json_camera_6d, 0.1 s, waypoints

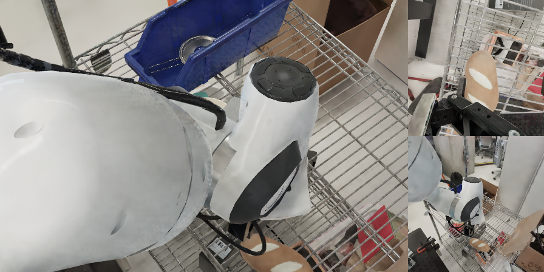R 92 120 841, 3 53 85, 60 -69 41, 88. Camera 892, 0 -53 -85
{"arm": {"position": [0.092, 0.120, 0.841], "rotation": [-0.799, -0.499, 0.335, 0.601, -0.688, 0.408], "gripper": 0.088}}

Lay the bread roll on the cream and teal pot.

{"arm": {"position": [0.105, 0.137, 0.820], "rotation": [-0.807, -0.502, 0.311, 0.590, -0.685, 0.426], "gripper": 0.088}}
